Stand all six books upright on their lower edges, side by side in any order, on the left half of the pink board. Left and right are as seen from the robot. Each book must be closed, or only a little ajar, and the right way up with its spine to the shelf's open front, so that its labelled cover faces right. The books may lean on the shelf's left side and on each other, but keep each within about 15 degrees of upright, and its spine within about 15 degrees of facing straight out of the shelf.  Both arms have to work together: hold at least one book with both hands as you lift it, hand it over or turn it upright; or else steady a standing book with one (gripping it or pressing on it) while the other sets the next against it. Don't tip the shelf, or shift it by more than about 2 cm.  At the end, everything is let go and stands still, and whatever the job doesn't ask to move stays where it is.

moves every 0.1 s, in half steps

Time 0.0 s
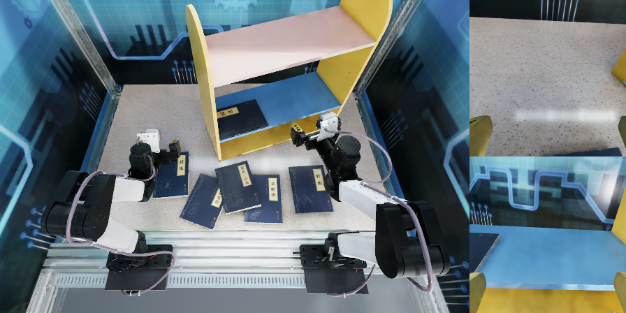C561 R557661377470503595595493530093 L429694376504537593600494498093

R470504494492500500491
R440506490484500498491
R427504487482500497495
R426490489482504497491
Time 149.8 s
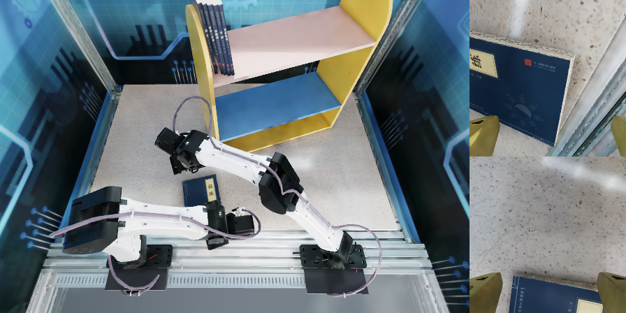C561 R457697354483592536594504534068 L478704304488592537529538412082

R531524492489506487500
R529522493489506487500
R524518494490504489500
R518508494494502492500
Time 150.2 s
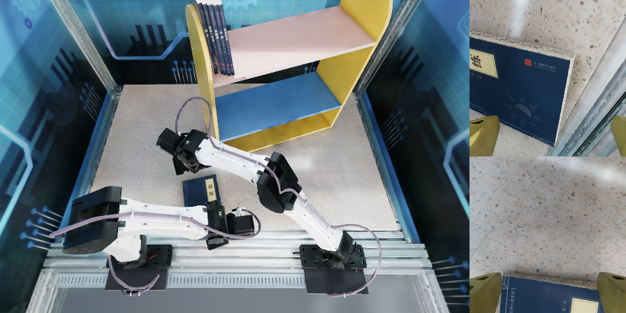C561 R460700354488594533595502531068 L478704304488592537529538412082

R512502495
R503498495
R499496498
R498496499
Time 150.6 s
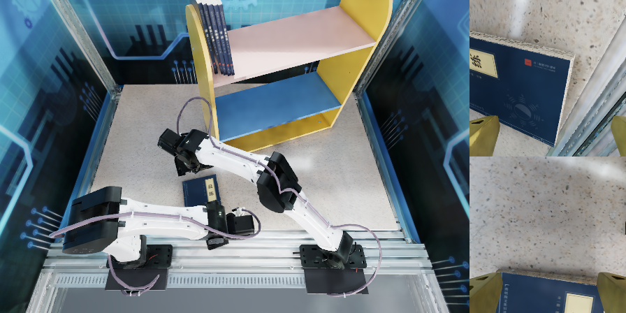C561 R461700353490594532595500531068 L478704304488592537529538412082

R498494499
R498496501
R498496501
R496496499
R498496501
R498496501
R498496501
R498496499
R500496500 L490472499500504500500
L480444497498508499500
L476434496498510499500
R507500475503506503500 L469460498498514499500
R515504452507512506500 L461500500499516504500
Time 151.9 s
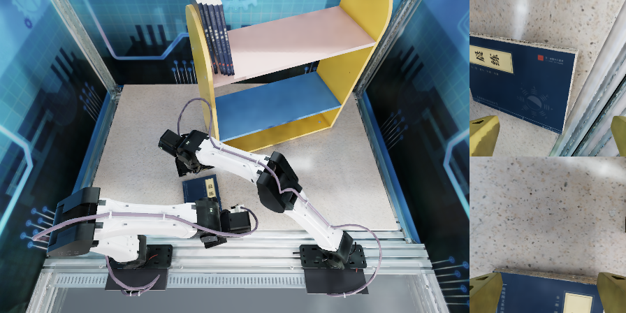C561 R463703351492595530595499530068 L478697304494593537526538411082

R511510474505518505500 L458548503500514508500
R487494509510520511500 L463576507500512508500
R474480535513518514500 L483562508501508502500
R477504539510514509500 L498554514
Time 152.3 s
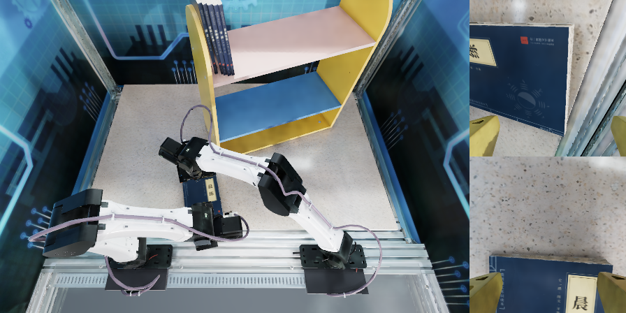C561 R463703347492595530597500525068 L472704303491593537518538409082

R488538538506512502500 L503550519
R496552532503510497500 L495544517
R500558525503508497500 L493542517
R497546520504506499500 L494536515
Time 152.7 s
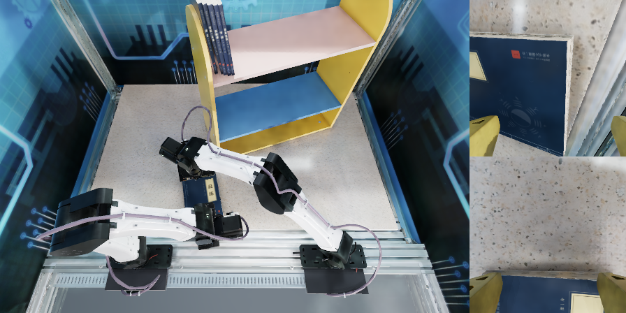C561 R462707350493595530598500522068 L474710305493593537517538409082

R493538517508506502500 L492536514
R496538514506504500500 L489528511
R501544511505504497500 L489524511
R501544511505504497500 L487522511
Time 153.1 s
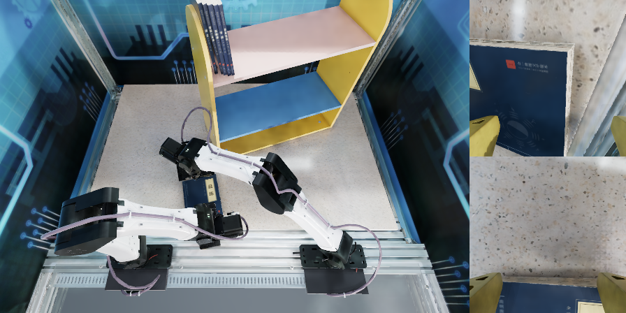C561 R461708351491595531598502522068 L474712306494593537518538409082

R503548511505504497500 L485524510
R506552510503504495500 L483524510
R504552509503504495500 L483524510
R504546509503504495500 L483522510
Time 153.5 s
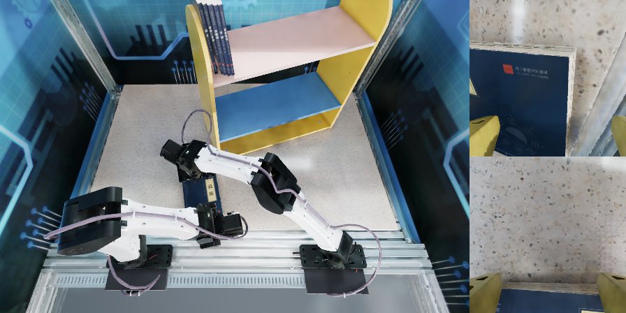C561 R461711351491595531598502522068 L474714306494593537518538409082

R506540510505504497500 L483518508
R506534510505504497500 L484516506
R506530510505504497500 L482514506
R503522511505504497500 L482514506
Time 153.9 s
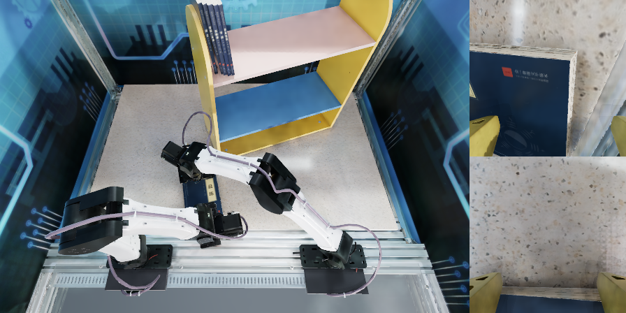C561 R461713351491595531598502522068 L474715306495593537518538409082

R503522511505504497500 L482514506
R506522510503504497500 L484510504
R507522506 L491506504
R505516503 L493504502
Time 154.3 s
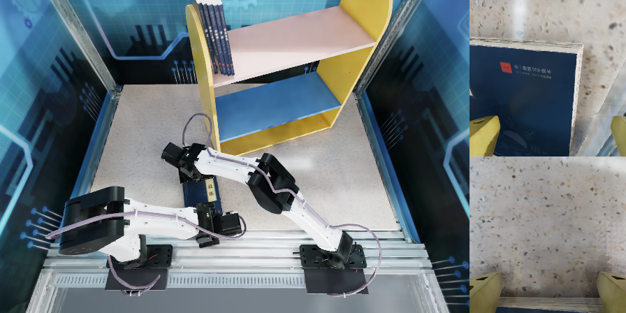C561 R461715352493594532598501520068 L473715307494592538518538409082

R503506503 L492504500
L492504498
L492504498
L492504498
L492504498
L492504498
L492504498
L492504498
L493504496
R503500488492500498500 L493504496
R507498475483500495500 L493504496
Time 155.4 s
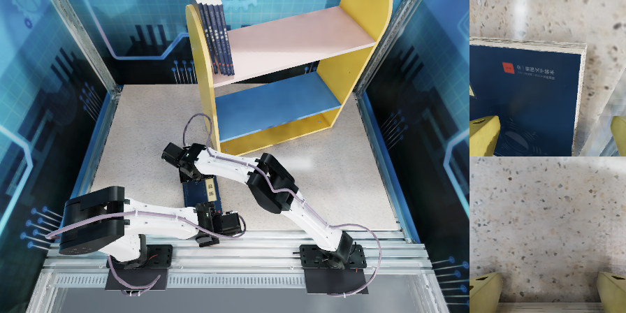C561 R461716353493594533598501520068 L473716307494592538518539410082

R510498455477500494500 L493504496
R515498438469498494500 L493504496
R518498426469498494500 L493504496
R517498420470496494500 L493504496
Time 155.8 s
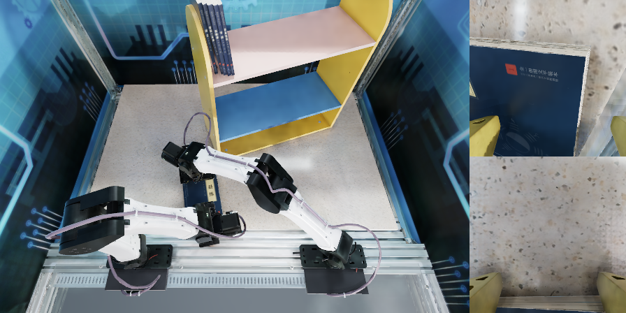C561 R462716351494596528598500518068 L473716307494592538518539410082

R520498418475496493500 L493504496
R522498409475496493500 L492504498
R522498411475496493500 L493504496
R517498422477494494500 L493504496
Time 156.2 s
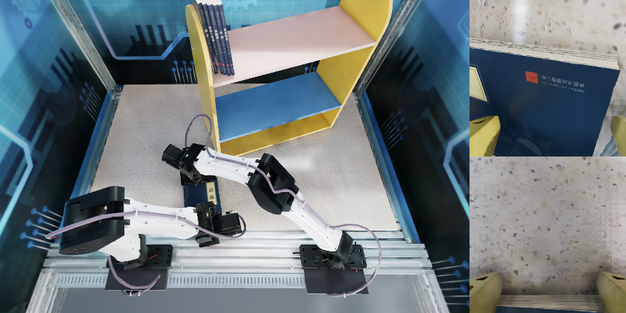C561 R463716348495596526599500516068 L473716307494592538518539410082

R514498431479494494500 L501484502503498495488
R514498433479492494500 L508466508508498486488
R514498433479492494500 L519446515512498476484
R513500435481492495500 L530428518516498469490
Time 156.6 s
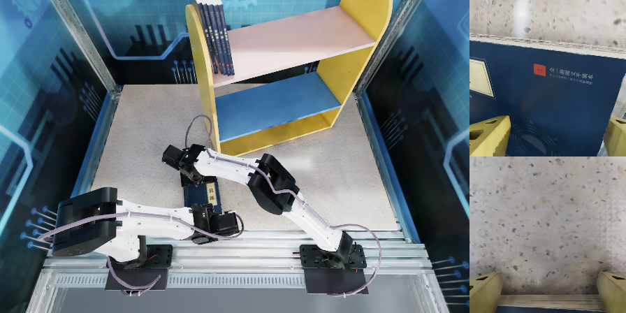C561 R463716347495596526599500516068 L473713307498592539520538410064

R512502441481494495500 L523434521529498483489
R510502440480494497500 L513440528546496498494
R509504444480494497500 L503444534560492508492
R506504446480494497500 L497442541567488512495
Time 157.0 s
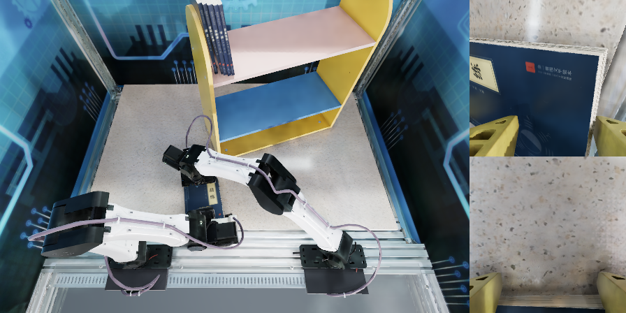C561 R464716347495596526599500516068 L474710306500587550516549414053

R506504446478494496500 L497440536571486513493
R506504446480494497500 L493436533575484514495
R506504446480492497500 L492432529579484515492
R506504446480494497500 L489430524581486515494
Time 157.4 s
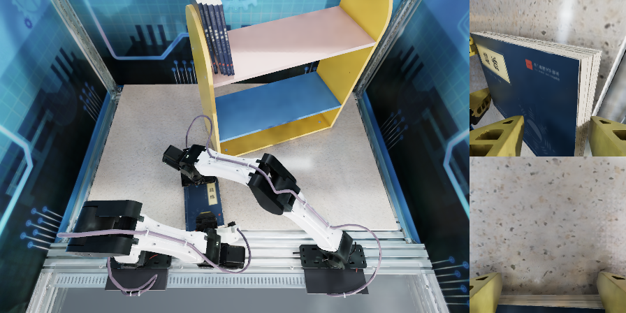C561 R464716347495596526599500516068 L474709305490572569512570429044

R506504446480494497500 L487434517583488516487
R506504446480494497500 L484436512582492518489
R506480456481494495500 L486438513563494513462
R506454470485494496500 L493440511545498504467
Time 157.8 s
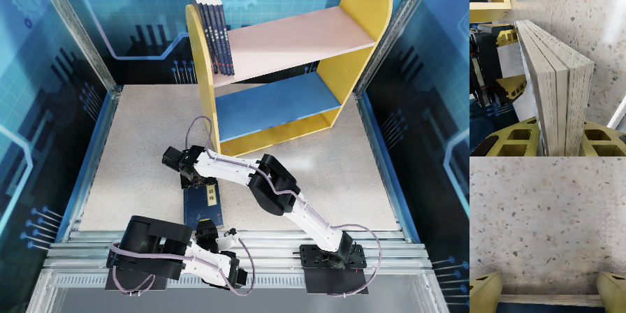C561 R464715344495597522599501516068 L472705306482543588506590457014

R521432466486498498500 L499442510527500499485
R534422459489502501500 L504472499509496496490
R543410462497506505500 L503486495501494496492
R553398471499510510500 L521472491502506501492
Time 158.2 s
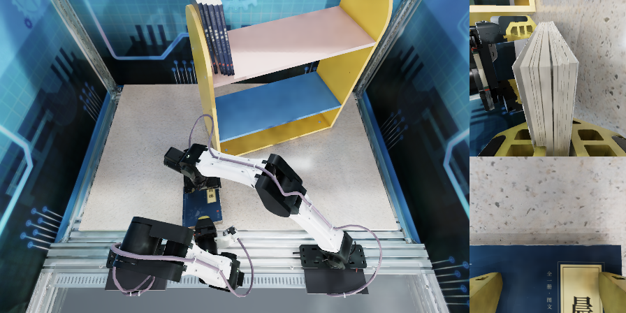C561 R470709336499599513599499516068 L472702307483537591506593464009

R551392487504514516500 L537458487505516505492
R549396503507516519500 L545448485506524510492
R555404512507518519500 L552436485508534517492
R559412518507518519500 L553426489511540520492
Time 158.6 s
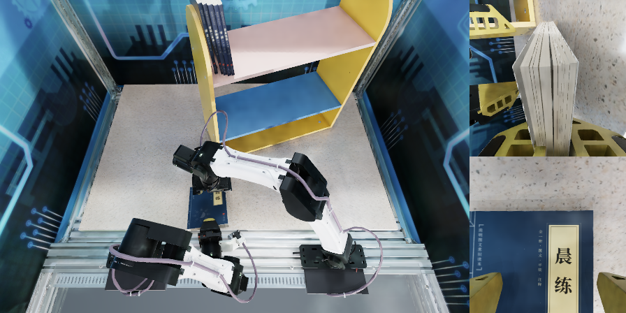C561 R479698330497599511599502511069 L477700305489537592501593463009

R566418524507520519500 L556418490513542520492
R569418529509520519500 L560416491515542521492
R569418529509520519500 L563416490516544519492
R567420528509518519500 L565418488516544519492
